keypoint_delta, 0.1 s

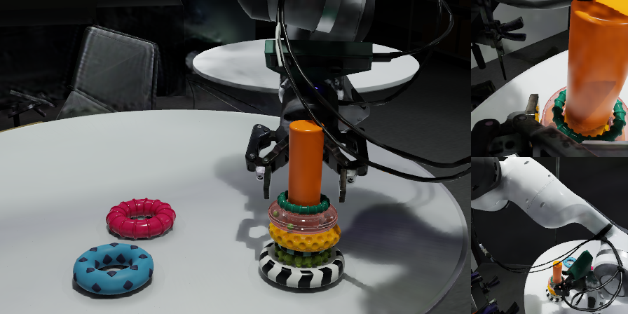R 82 354 783, -11 48 -87, -99 2 14, 82. Camera 456, 0 36 93, 100 0 0

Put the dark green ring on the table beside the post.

R501497498491507503500504503
